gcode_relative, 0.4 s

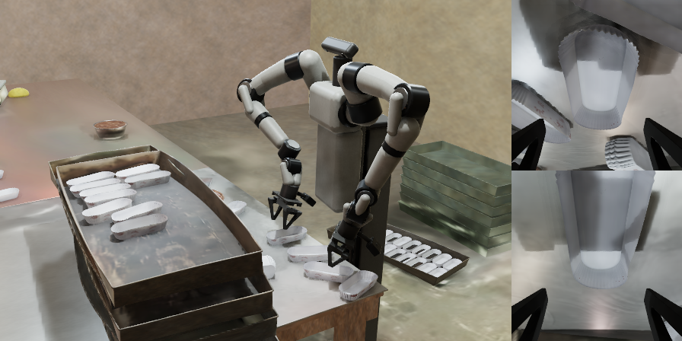R 180 -26 72, 30 3 -95, -13 99 -1, 81. L 117 259 73, 24 -28 -93, 61 79 -8, 81. Camera 858 1644 914, -31 -89 -34, -94 33 0

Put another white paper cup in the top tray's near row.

T1 G91 G1 X-1.3 Y1.4 Z-19.2 A0.0 B-0.1 C-0.4 S82.4
T2 G91 G1 X-1.1 Y0.7 Z-19.4 A-0.2 B0.0 C0.0 S82.2
